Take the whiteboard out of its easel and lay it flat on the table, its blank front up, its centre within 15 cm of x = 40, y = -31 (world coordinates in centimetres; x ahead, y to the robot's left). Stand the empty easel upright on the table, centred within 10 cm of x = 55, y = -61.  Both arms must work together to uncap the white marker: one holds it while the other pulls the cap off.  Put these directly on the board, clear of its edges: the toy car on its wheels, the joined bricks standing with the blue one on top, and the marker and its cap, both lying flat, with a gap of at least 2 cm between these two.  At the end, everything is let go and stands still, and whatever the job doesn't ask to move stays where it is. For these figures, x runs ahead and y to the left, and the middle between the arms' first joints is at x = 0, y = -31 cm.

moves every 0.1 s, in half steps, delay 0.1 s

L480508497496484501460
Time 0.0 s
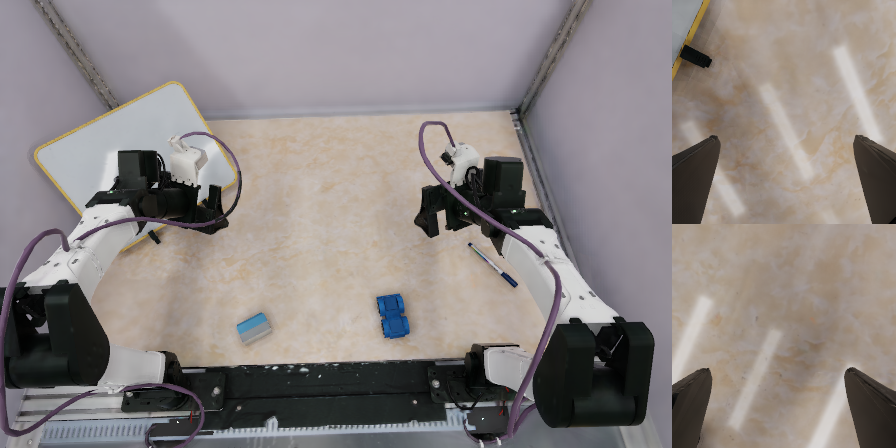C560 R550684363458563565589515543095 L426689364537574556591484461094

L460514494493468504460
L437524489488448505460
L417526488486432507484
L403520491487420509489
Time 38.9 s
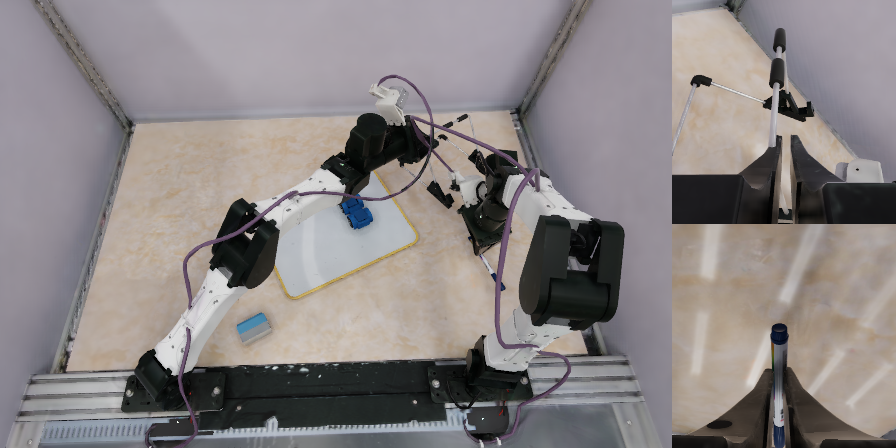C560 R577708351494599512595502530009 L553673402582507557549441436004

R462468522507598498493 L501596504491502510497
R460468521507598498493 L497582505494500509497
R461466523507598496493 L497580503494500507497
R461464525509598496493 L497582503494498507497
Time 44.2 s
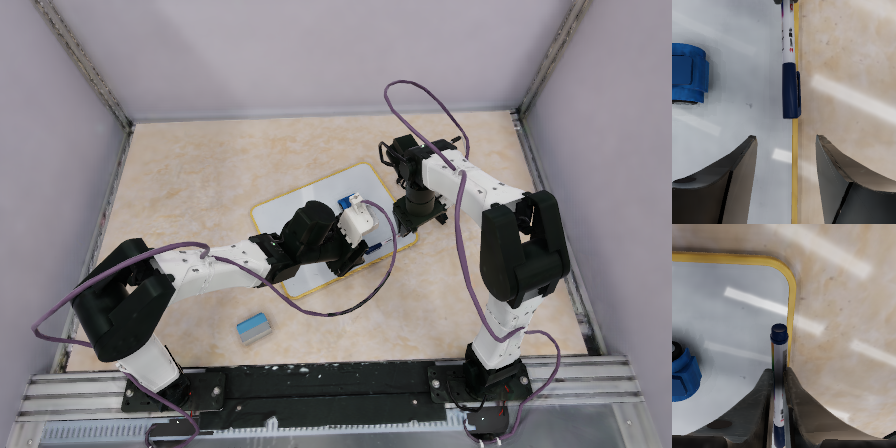C560 R537702359514599507547499412009 L509697345574555538546500411040

R504494499 L500504500
R504496501 L502504499
R504496501 L502504499
L502504499
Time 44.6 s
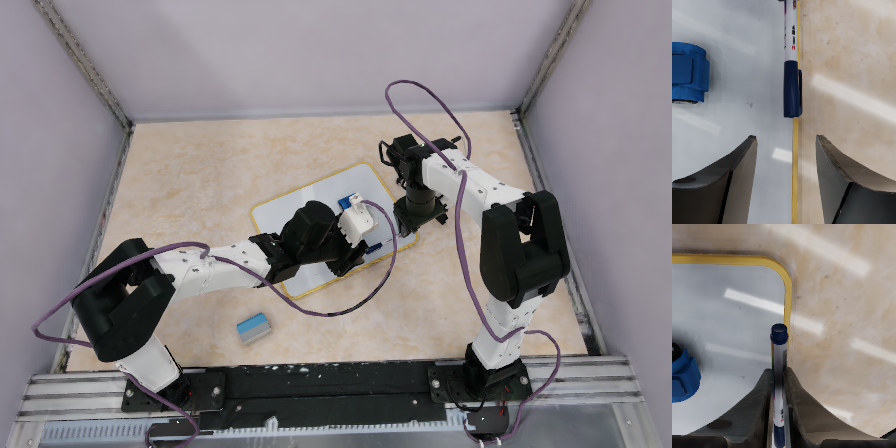C560 R537702358515599506545498411009 L509697345574555538546500411040

L500504500
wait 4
L525510508
L547516518
L554514524502502499490
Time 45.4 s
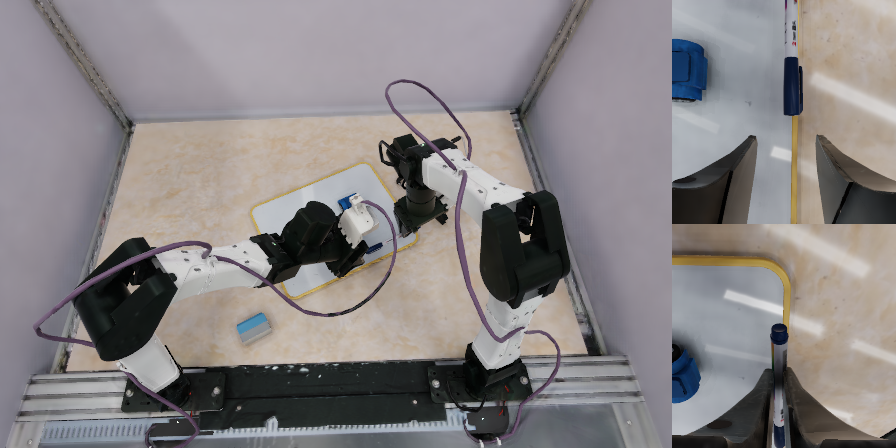C560 R538701358516599506545498411009 L510700345573557537546499411040

L557492526505502495490
L549472526509500490493
L548466530509500488500
L537468524509500490500
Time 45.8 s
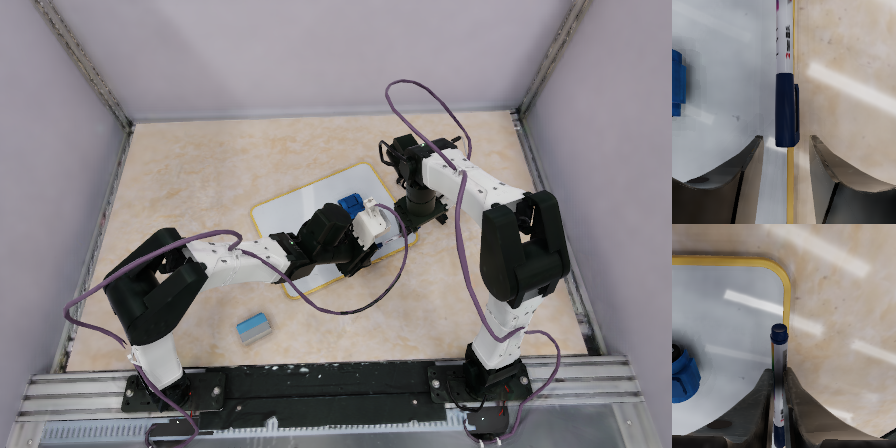C560 R538701358516599506545498411009 L515705346572560535545498411031

L530470520508500492500
L525466514508500492500
L525464514509500490500
L523466514508500492500
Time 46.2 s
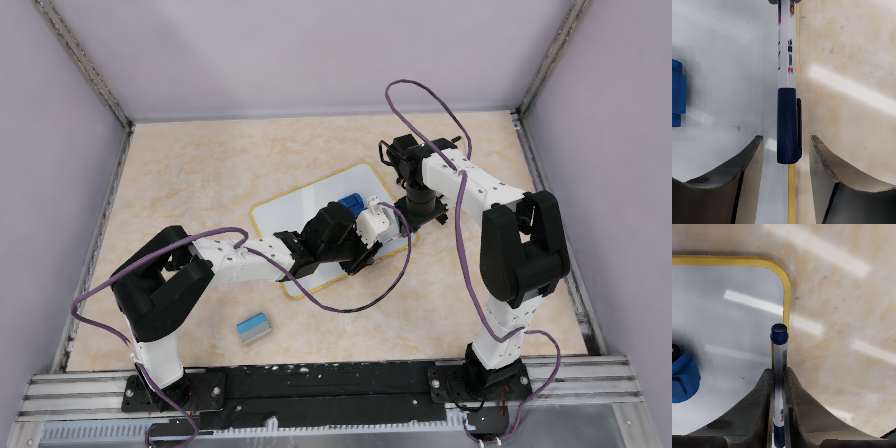C560 R538701358516599506545498411009 L516706347572560536545498411031

L523466514508500492500
L521468513508500492469
L514478510506500493469
L505492505503500497482
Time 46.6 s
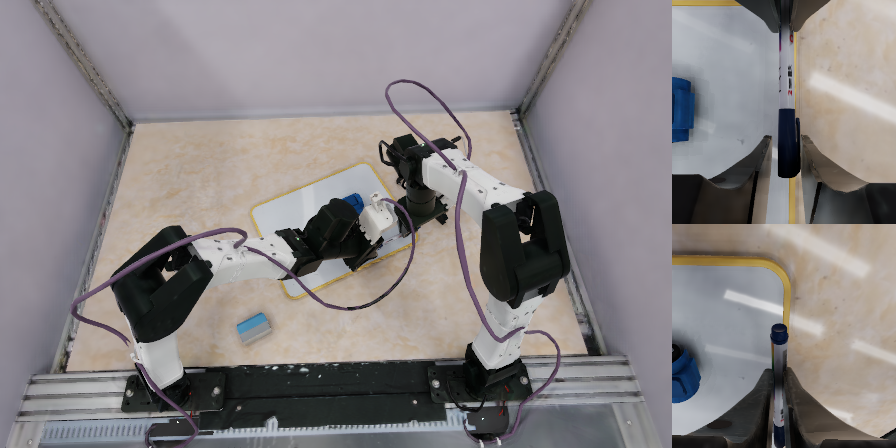C560 R538701358516599506545498411009 L519702349573557537545499411015

L503494503502500499489
L503494503502500499489
L503494505502500499489
L503494503
L503494503
L496494499
L489496495
L482496491
L474496488
L458496479
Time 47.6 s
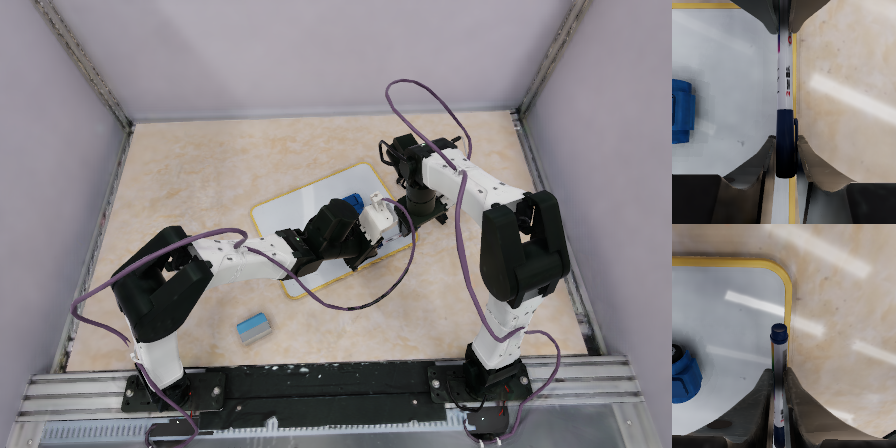C560 R538701359516599506545498411009 L519702349574556538546500411012

L442496469
L429498462
R507500504 L422502458
R518502511506502493493 L434508467495502505490
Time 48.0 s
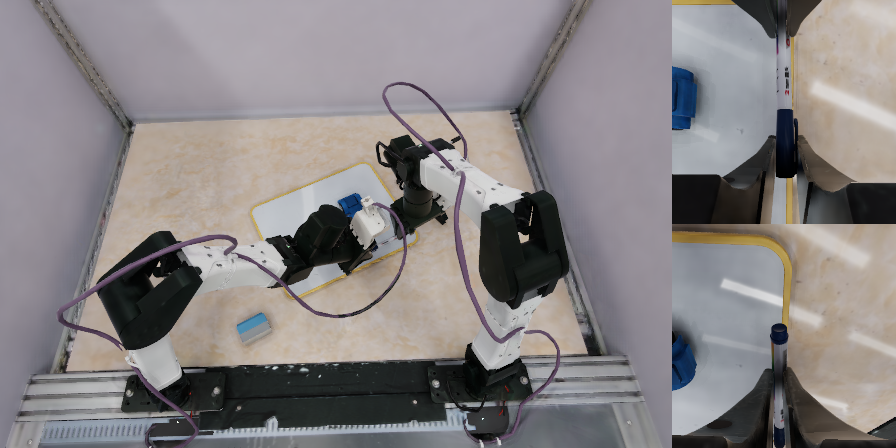C560 R535701357511599504547498412009 L515701346576553539546500411012

R523502514507504489493 L448510475494502507490
R509502506 L469508484495502505490
L475510484497504505490
R489500495 L475510484497504505490
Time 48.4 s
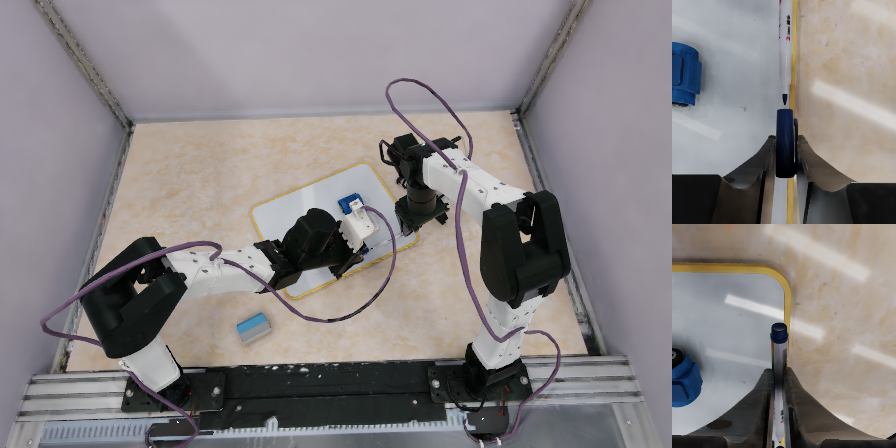C560 R539701359518598507545498411009 L511700344575553539547500411012

R487500493499498506493 L475510484497504505490
R489500493499498506493 L477510486497504505490
R491500494499500506493 L482508491497502505490
R492502492 L487510493497502505490
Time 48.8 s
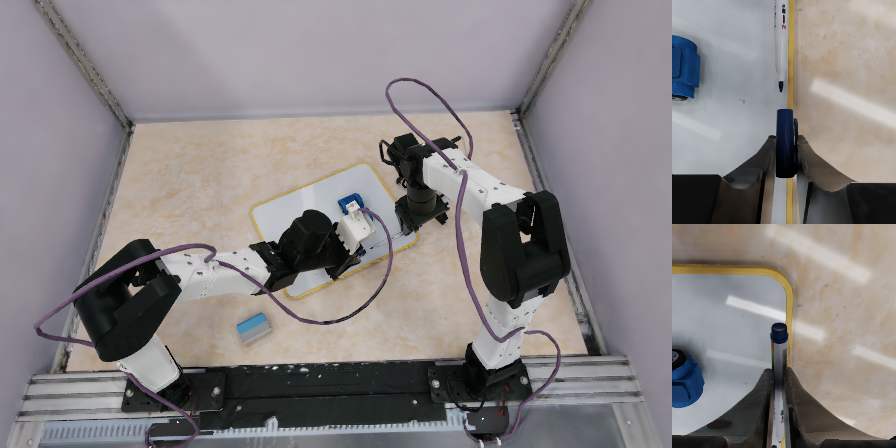C560 R539701359517598508545499411009 L509700343576553539545500411012

R494502492 L492512492495500505490
R496504493 L495512495
R498504493 L497508497
R499502496
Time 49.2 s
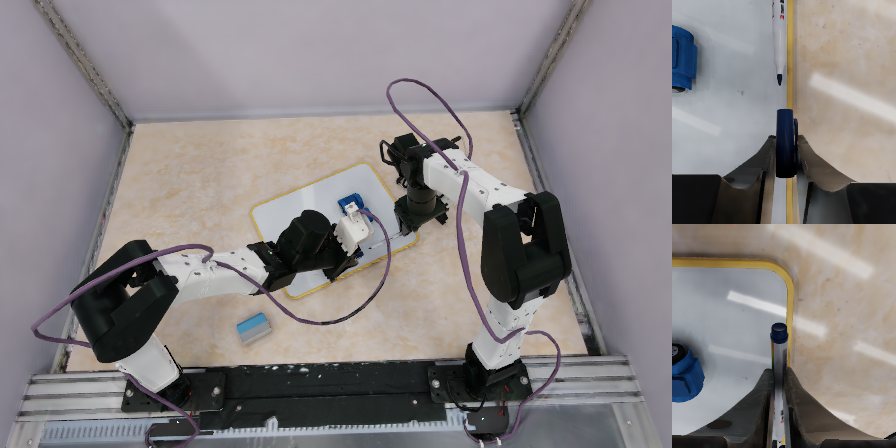C560 R538701359515599507545499411009 L508701342575555537545500411012

hold
hold
hold
L473502526
L444502552
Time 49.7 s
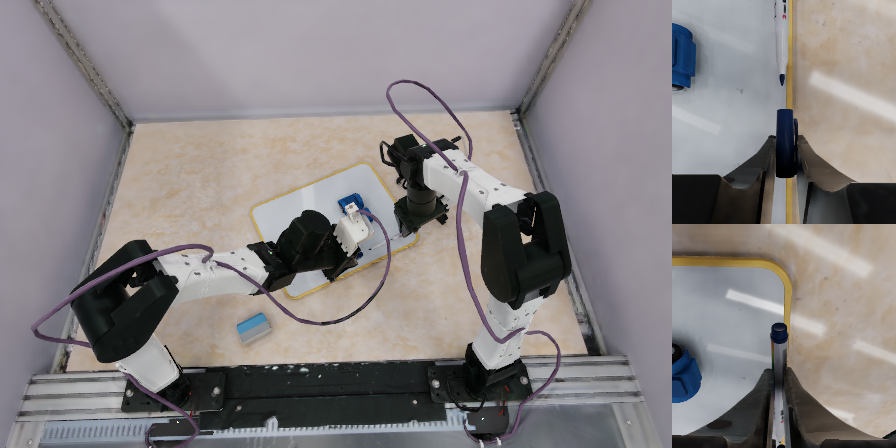C560 R538701358515599506545499411009 L507701342575555537545499411012

L407504584500502500490
L387502598
R469508509 L386500596504510501490
R438516518500502500493 L393498591504514501490
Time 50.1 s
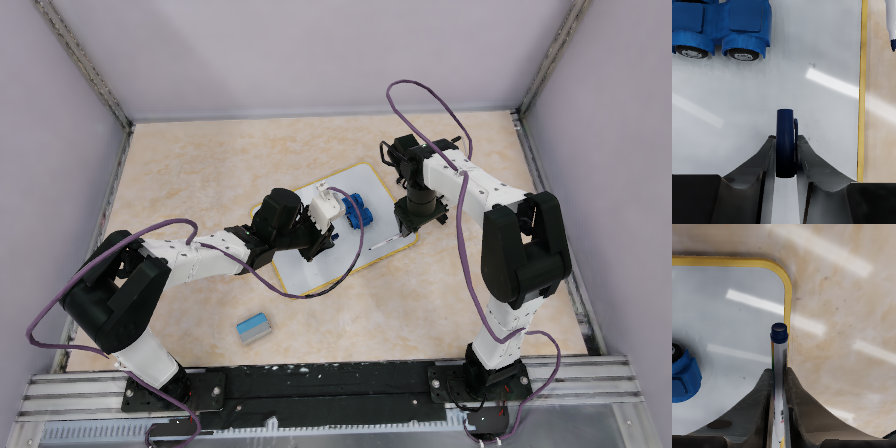C560 R538701358515599507545499411009 L491703357572556541550498414012

R431534520 L406496590504518499490
R439554524498506500493 L414496592505520497490
R471566518497508497493 L435522571500520498490
R487562518499510498493 L457542543498518500490
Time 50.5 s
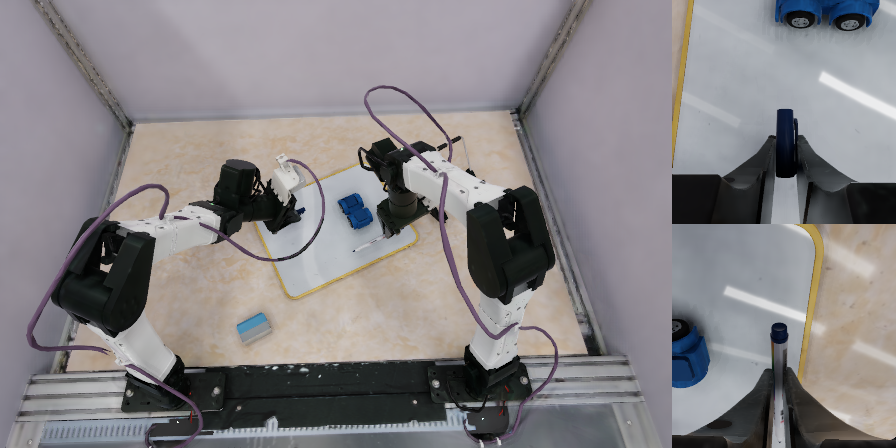C560 R528705359515599507547500412009 L472701373572554542551499414012

R496552516500508498493 L490554514498518500490
R500552508 L506554501498516500490
R501554502495504497493 L516540502500514498490
R504556501495502497493 L516532504503510497490
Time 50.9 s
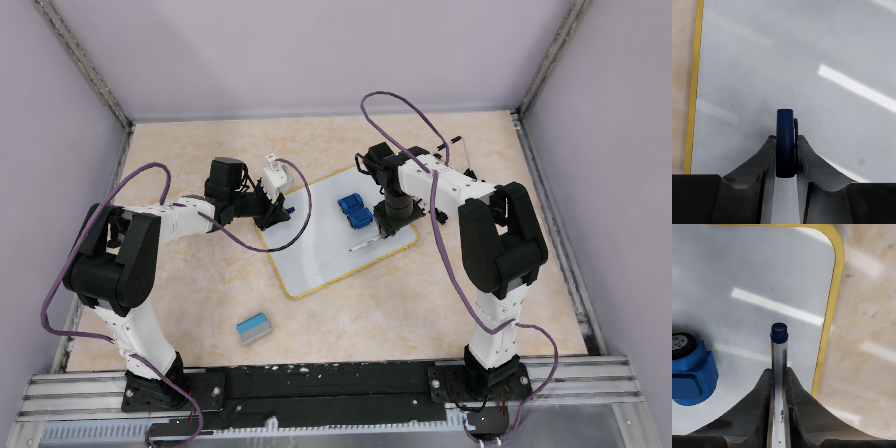C560 R527709361514599509545502411009 L467709376574556537547497412012

R504548501495502497493 L515530506505508497490
R504538499495502497493 L513530505505506497490
R504530499495502497493 L512528501502506499490
R504528499493502496493 L511524498500506498490
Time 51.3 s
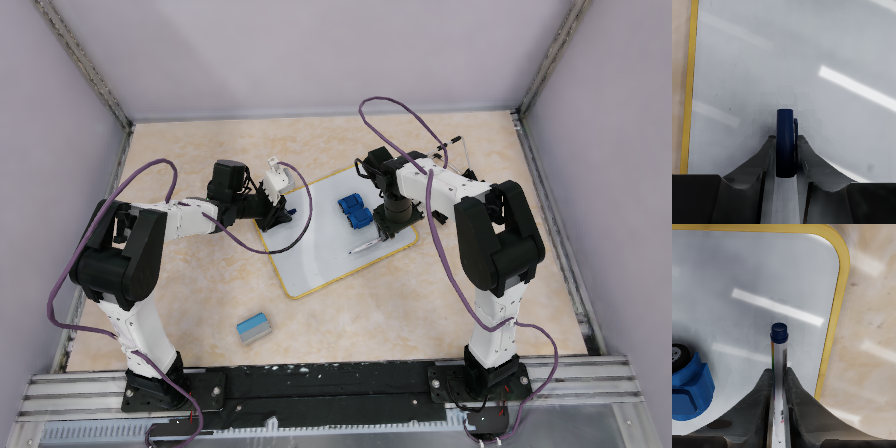C560 R527711361514599509545502411009 L468711377574555537546498411012

R505530497493502496525 L511518498500506498490
R505530497493502496525 L511516498500506498490
R505524497495502497522 L511516498500506498490
R504514499 L509518496500506498490
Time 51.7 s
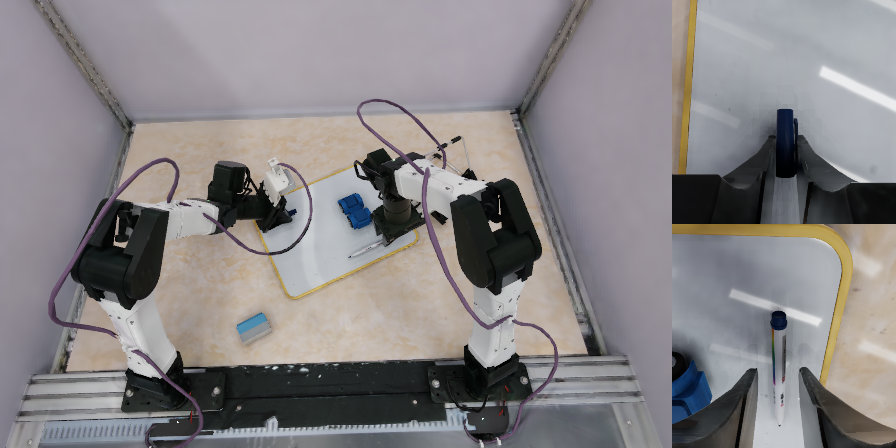C560 R527714361515599507545500411032 L468712377575555537546498411012

R504504501 L509516496
L507508498
L504502499
L502498500500502500523
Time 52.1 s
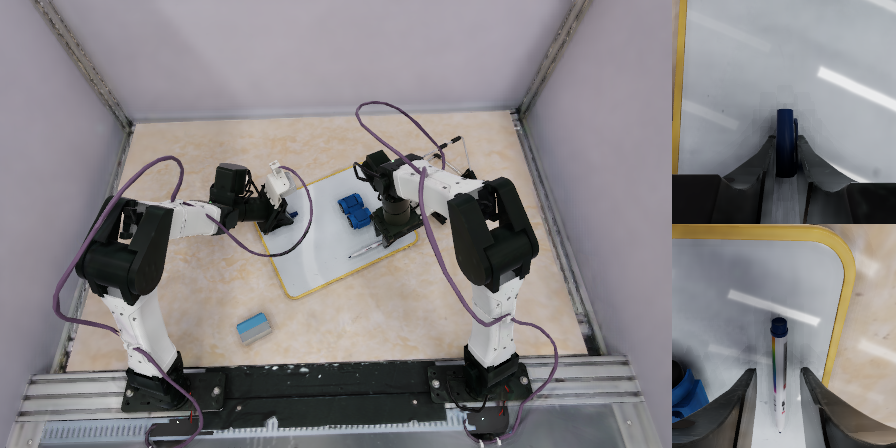C560 R527715361515599507545499410033 L468714377576555536544498410012

L502500500500500500523
L500500500500500502520
hold
hold
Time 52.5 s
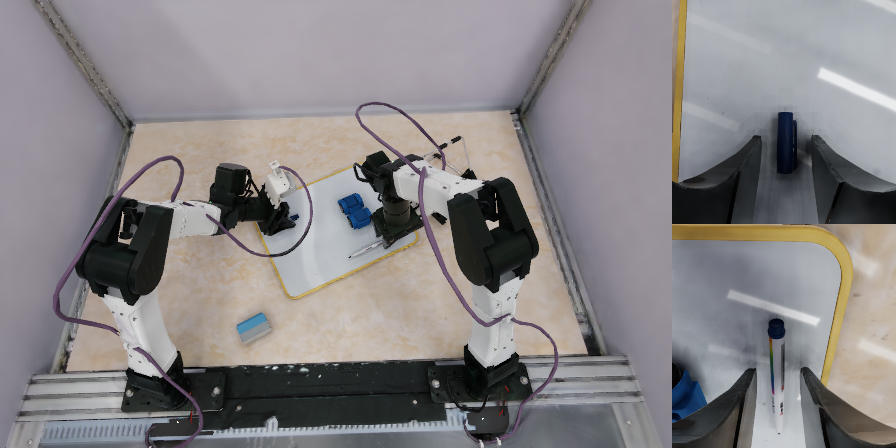C560 R527715361515599506544499410033 L469714377576554536544498410034

hold
hold
hold
hold
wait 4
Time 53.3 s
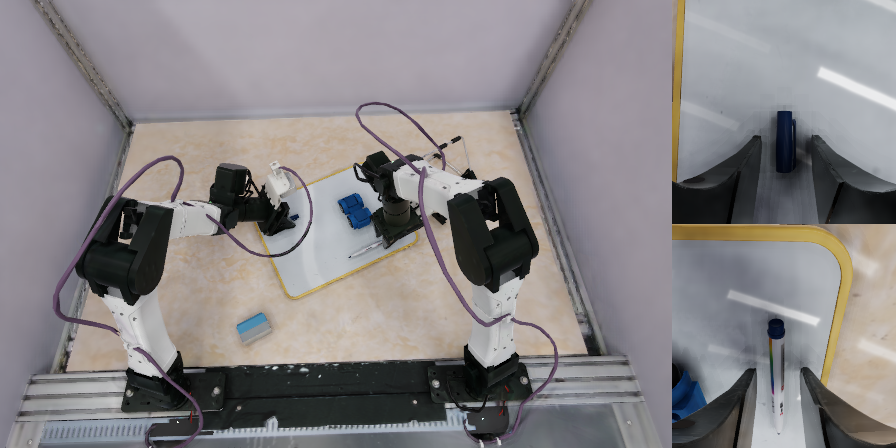C560 R527715361515599506544499410033 L469714377576555536544498410034

hold
hold
R496474507506500501500 L496472507506498499500
R492448515511500505500 L495444513511498497500
R489428512511500505500 L484430506511498497500
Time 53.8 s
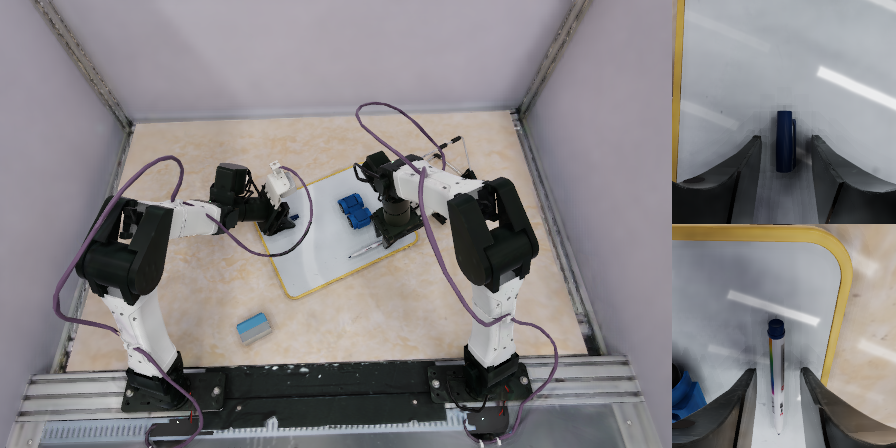C560 R527715361515599506544499410033 L468714377576555535544498410034

R489410510509502504500 L476416498511500497500
R493390502509502504500 L463406483505496497540
R500384490505500503500 L449412465494490499540
R542396457 L456442436469478501540
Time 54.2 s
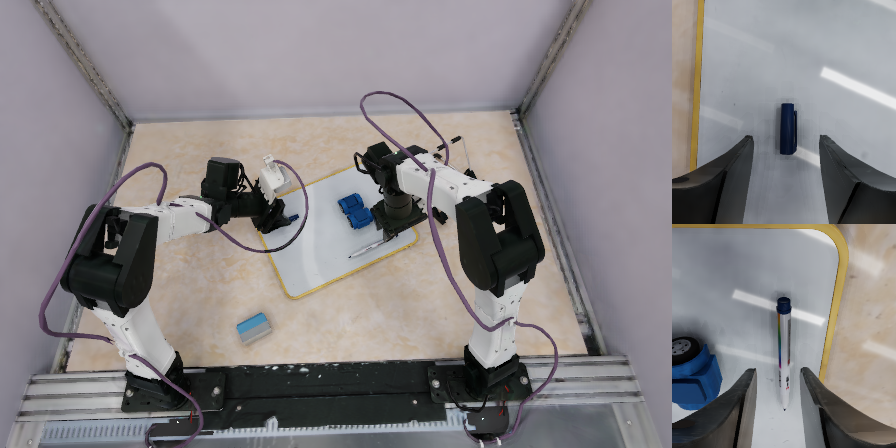C560 R527707362514599509543502410033 L465705376575555538545500411059

R579410431498498500500 L466476411446468503520
R610424412 L476510395426458507515
R632438400493498496500 L479530386414452508505
R619452410491494496500 L479530384411448509500
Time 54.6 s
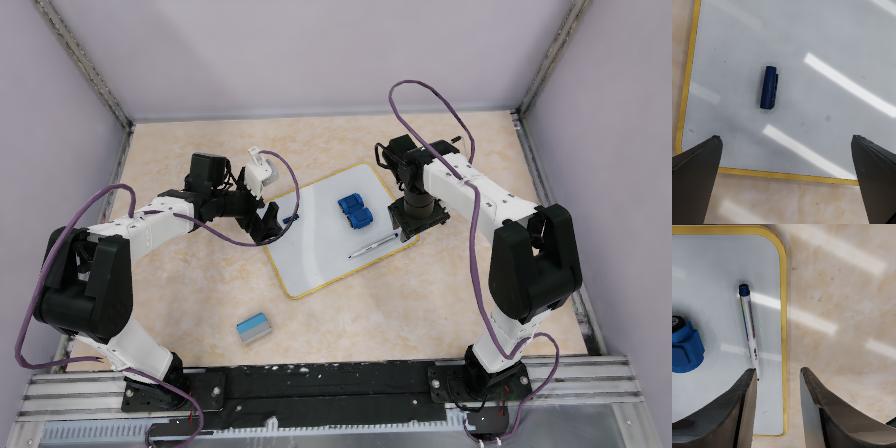C560 R538695353514599510541503409033 L460700367569563536557484419091

R600462421490490498500 L481522384413444510500
R560476447492488498500 L481508386421440513500
R531488466492488498500 L482498390424438514500
R507494481494488501500 L482494390429436520500
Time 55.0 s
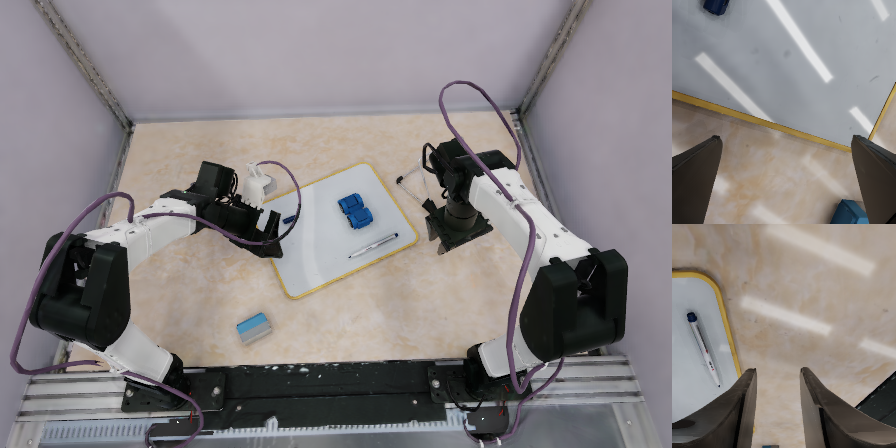C560 R553689344516598508540501408033 L457704351557579521575461446091

R498496489496490501500 L480494388431434522500
R498496491498492501500 L481498386434434527500
R498496491498494501500 L479498384435432531500
R498496491 L476502381436430536500
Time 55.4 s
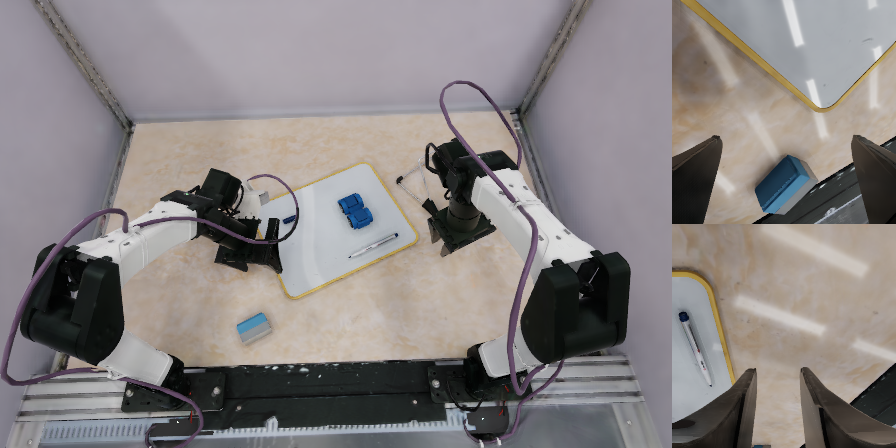C560 R553689343516598507542500409033 L456703337544590509589458481091

R498496493 L472506378437428540500
R497496495 L469508375438428544500
R497496497 L469506375439428547500
R498498500 L470504386446434544500
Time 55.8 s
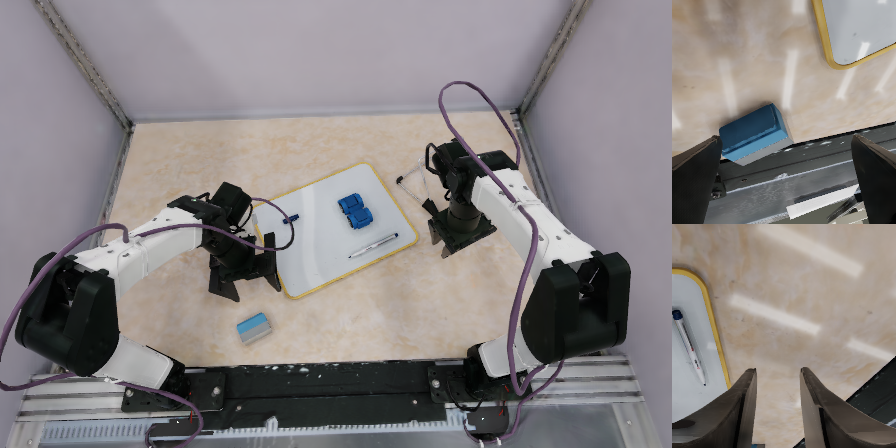C560 R554689342516599506544499410033 L454703323527596494595474517091

L470504394451440541500
L473502423466456531500
L478502447476470521500
L483500467486482513500
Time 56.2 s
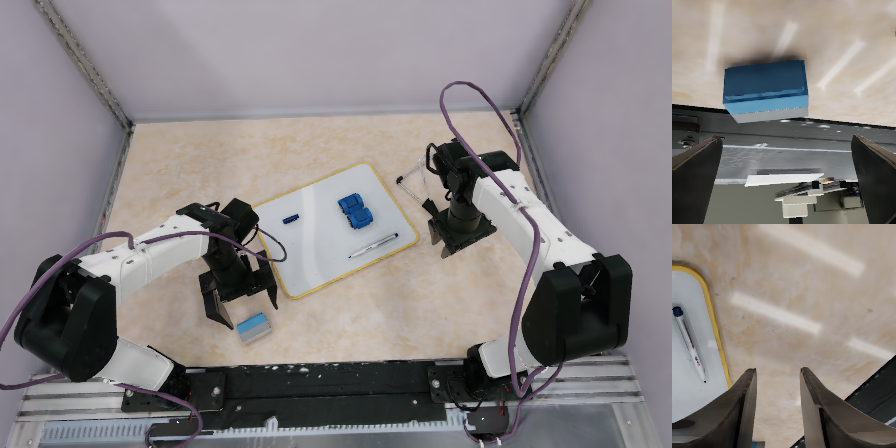C560 R553688341515599506544499410033 L453703311516597479591494542091

L486500474491488510500
L486502474492492508500
L485502476494494509500
L487502478494496507500
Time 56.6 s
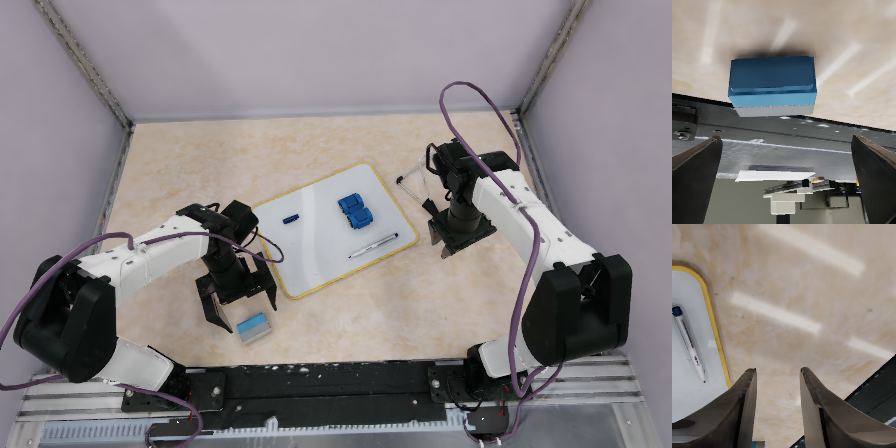C560 R553688341515599506544499410033 L452703310514596478589498546091

L491500485497498505500
L496500493
hold
hold
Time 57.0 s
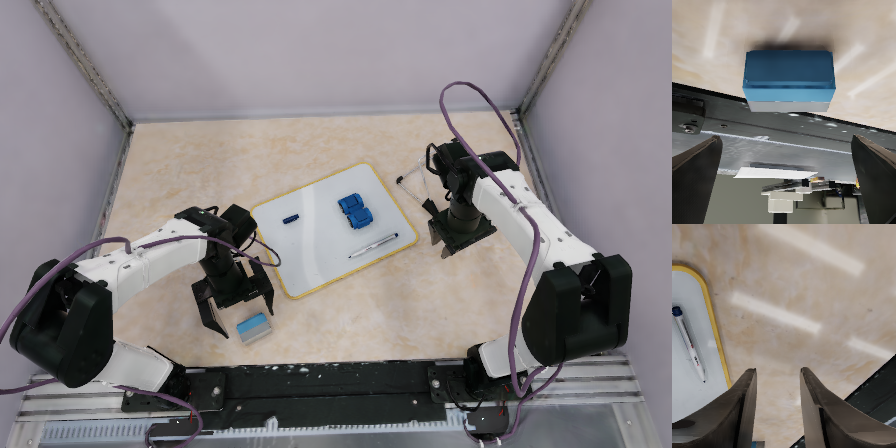C560 R553688341515599506544499410033 L451703308512596476588501548091

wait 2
L501532502500502500500
L503562503500506500500
L505572505500506498493
L509570515503506497493
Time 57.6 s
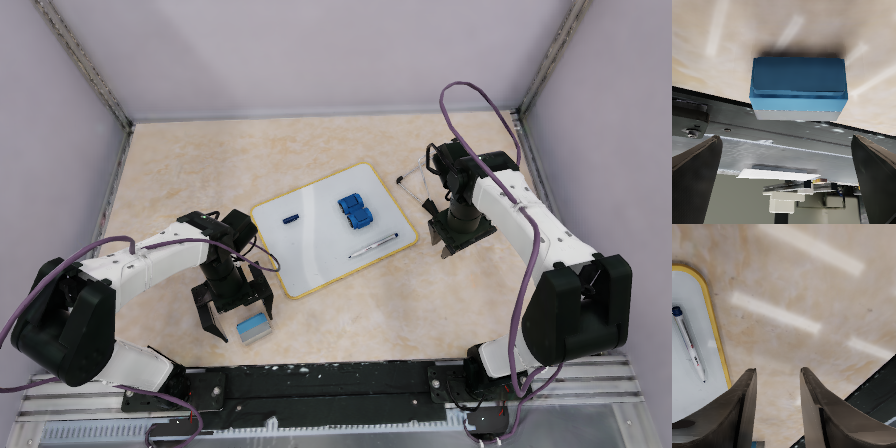C560 R553688341515599506544499410033 L450707306510596474588504547091

L514556520507506496494
L516546520508506494500
L512534517507506496500
L509524515505504495500
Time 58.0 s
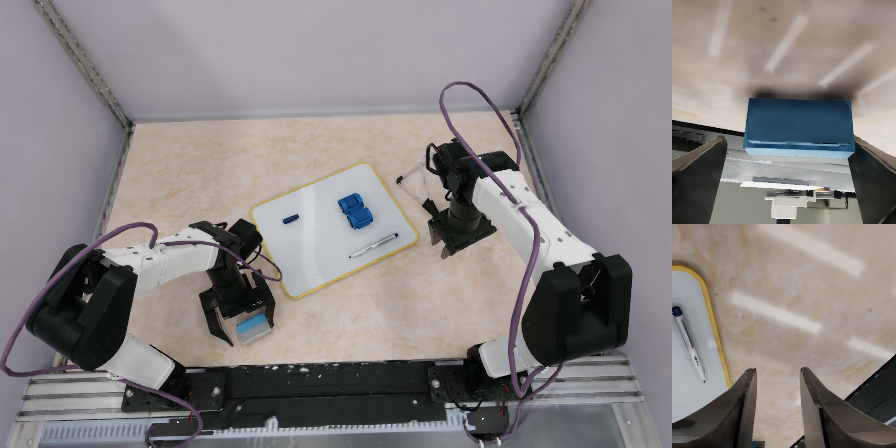C560 R553688341515599506544499410033 L450714306510596473588504547084

L507514514505504495500
L505512512503504497500
L506510510
L504510509
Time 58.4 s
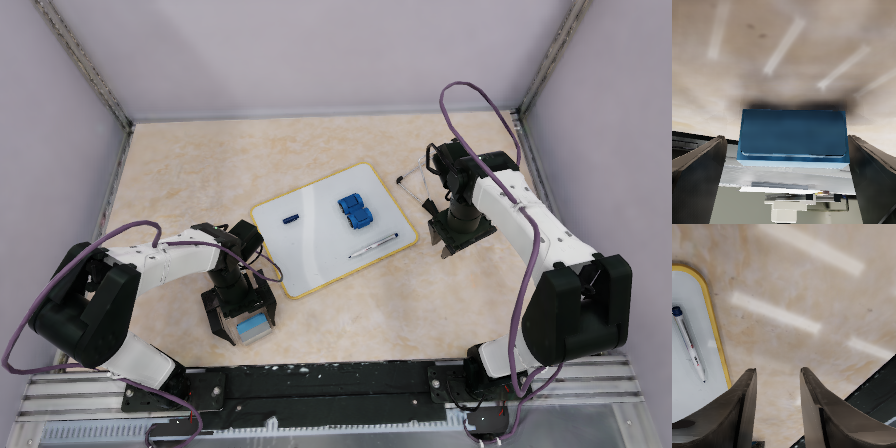C560 R553688341515599506544499410033 L451715306510596475589503546084

L504508507503504497460
L504504507503502497460
L503502505502502499460
L501502504500500498460
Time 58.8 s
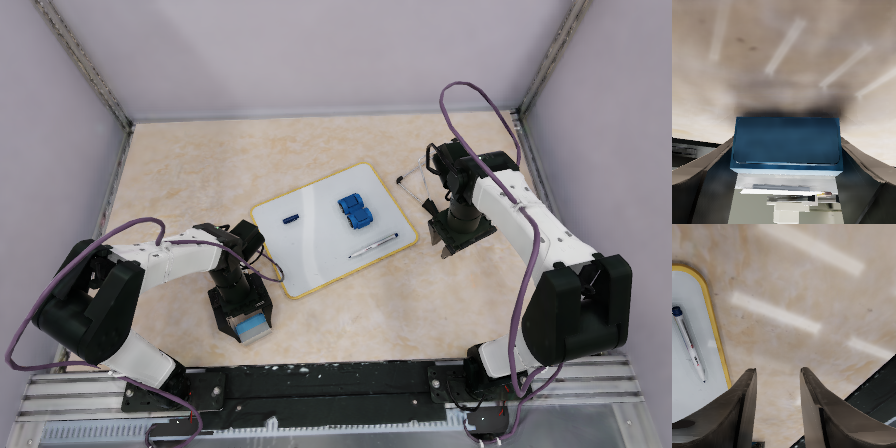C560 R553688341515599506544499410033 L451716307511596475589502545063

L501502504500500500460
L501502502500500500460
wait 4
L504482509505500497490
L508462516512500495490
L515428524516504492490
L519394531522508487490
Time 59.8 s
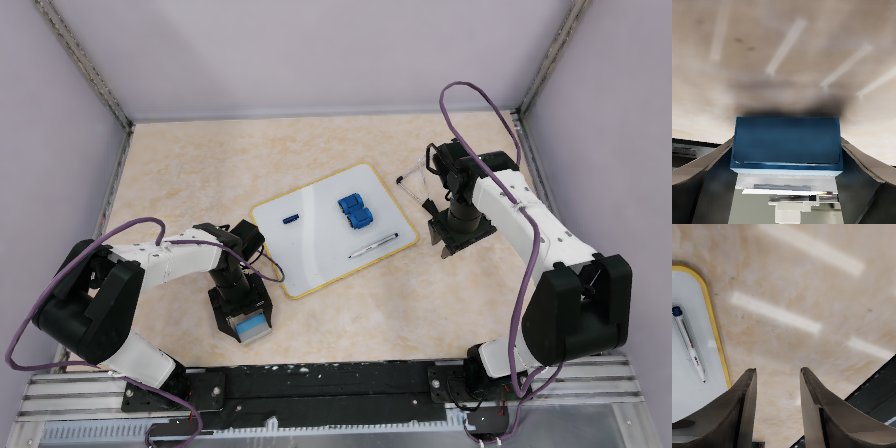C560 R553688341515599506544499410033 L451716307511596476590501545062

L534392554534522478490
L542408562544534472490
L548436565549546469490
L554450575554550464490
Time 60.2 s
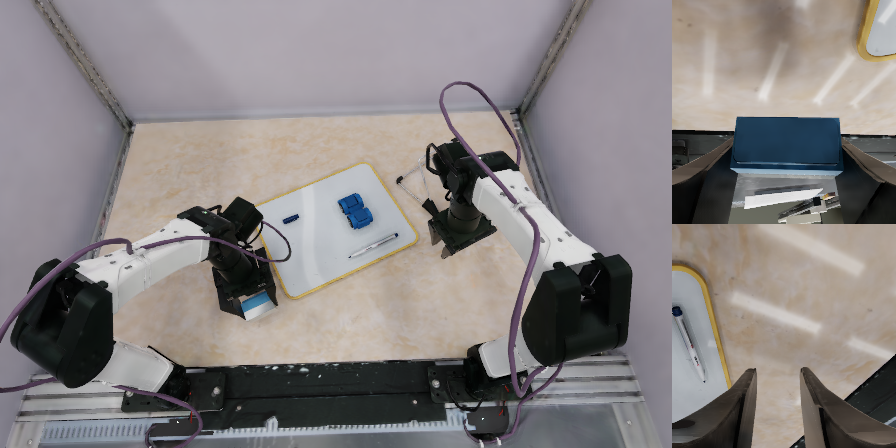C560 R553688341515599506544499410033 L456704317520598491593484534062

L564452590564554458490
L572448600569554453490
L576448603575556453490
L574450603579556454490
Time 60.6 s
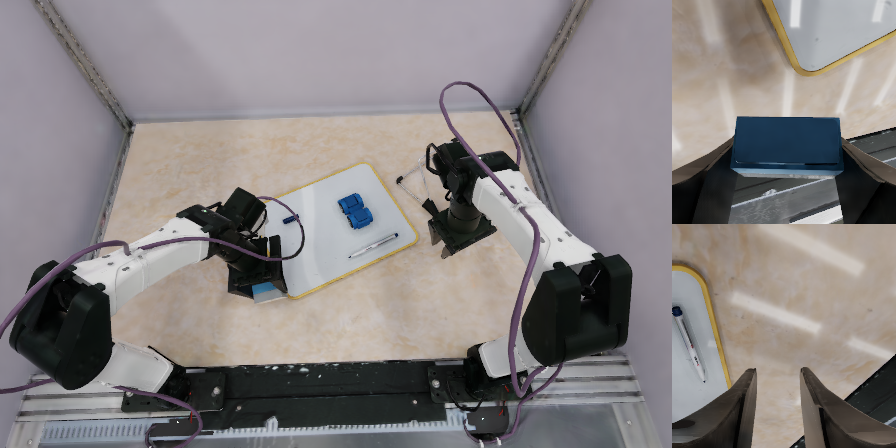C560 R553688341515599506544499410033 L463702326533594507594466506062

L569452595585556455490
L561458587587556457490
L554460581590554460490
L552454583596554462490
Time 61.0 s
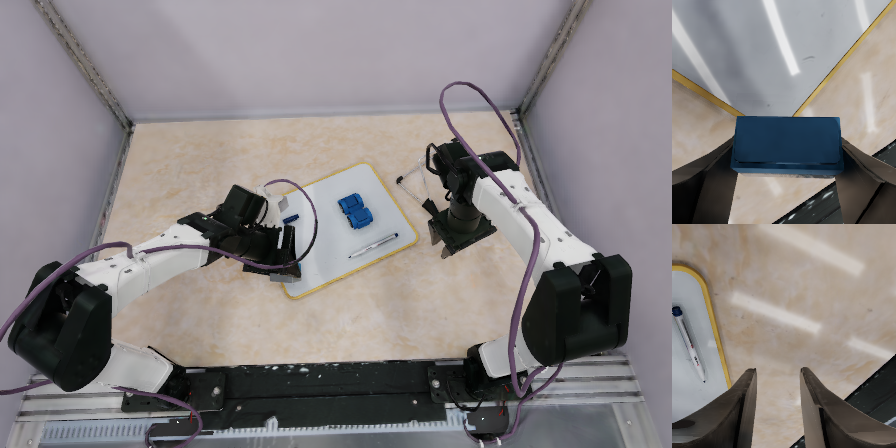C560 R553688341515599506544499410033 L470702337552582523584455469062

L548454582601552465490
L545450577603550466490
L543452576607550467490
L542454574607548467490
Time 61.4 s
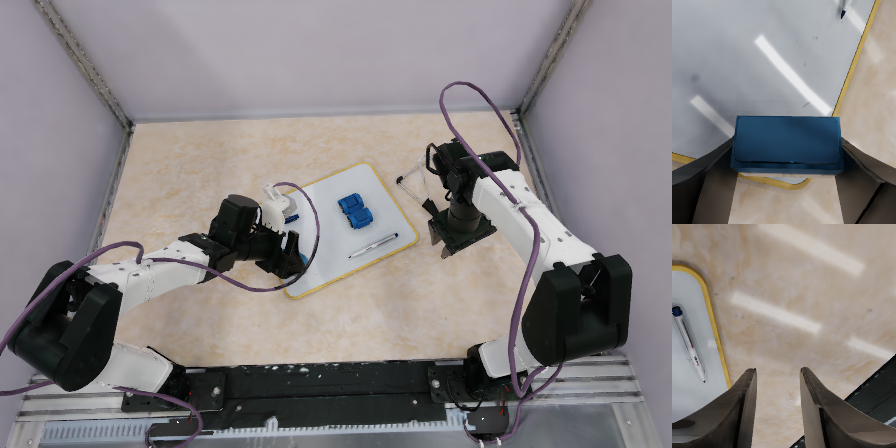C560 R553688341515599506544499410033 L474704344568564536568464436062

L539466569600544469490
L536470562593542471490
L531470549574532475490
L528472538557522479490
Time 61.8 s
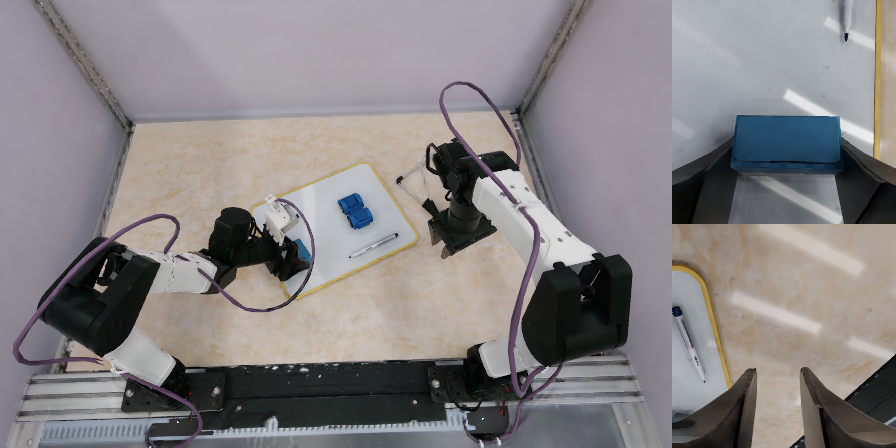C560 R553688341515599506544499410033 L477710351580544540551484415062

L519478523539512485490
L513484515526508488490
L508490508517506490490
L505496503513504491490
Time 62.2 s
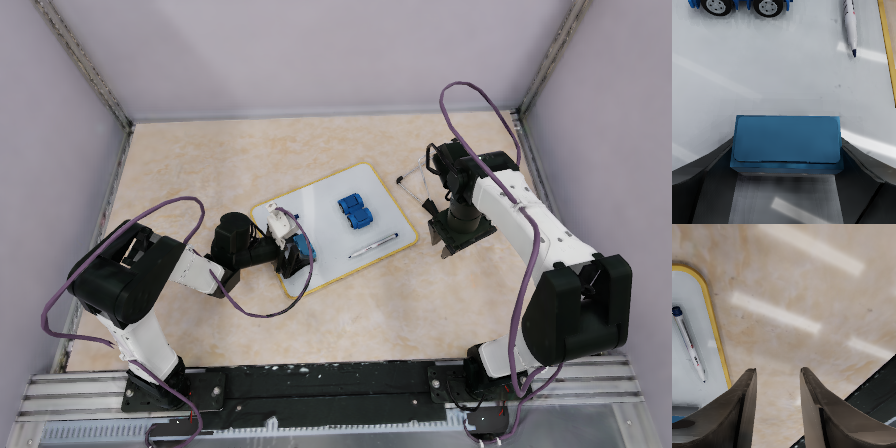C560 R553688341515599506544499410033 L480711354585533542545496411062

L504496501508504492490
L500494498505504495490
L499494498
L499494496
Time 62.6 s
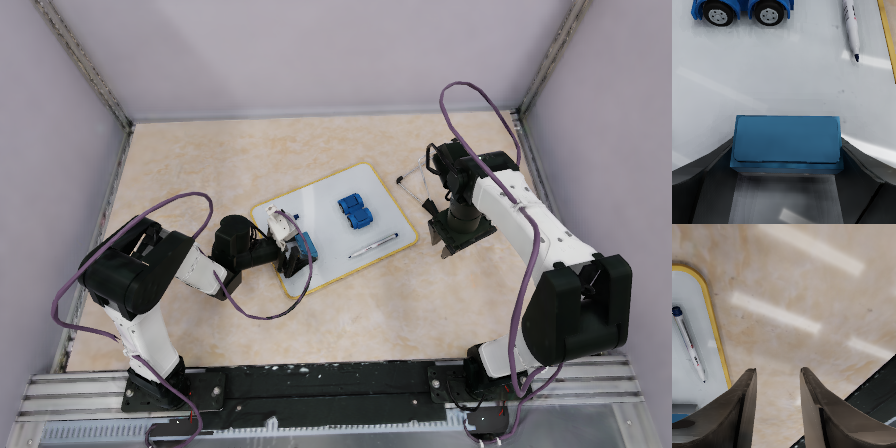C560 R553688341515599506544499410033 L480711355586529542544499410062

L499494496501502496534
L499494496501502496534
L499494498501502496531
L501488502
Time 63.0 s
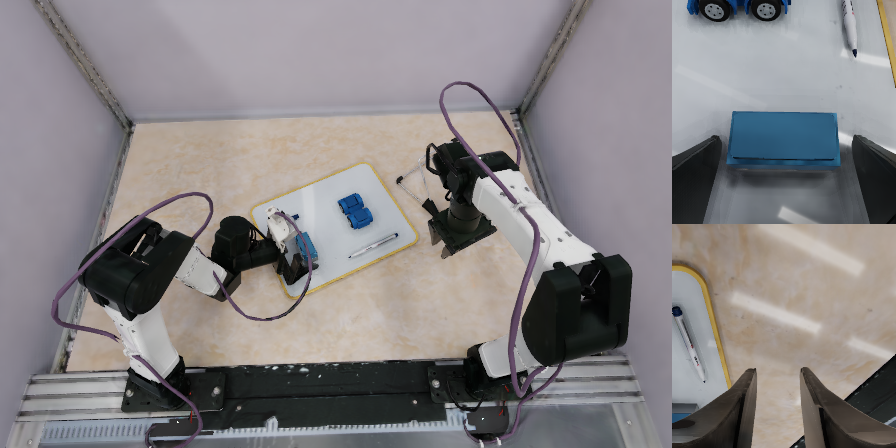C560 R553688341515599506544499410033 L480712354586530542544498410093

L503486505
L503488503
L503490505
L498466508507500496500
